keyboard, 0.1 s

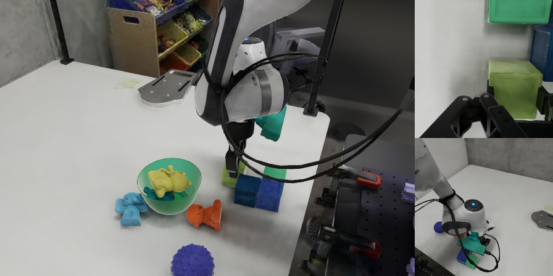R 75 596 681, 0 100 -1, -30 -1 -95, 49. Camera 640, 0 59 81, 100 0 0

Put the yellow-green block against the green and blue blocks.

> a1 w2 z23
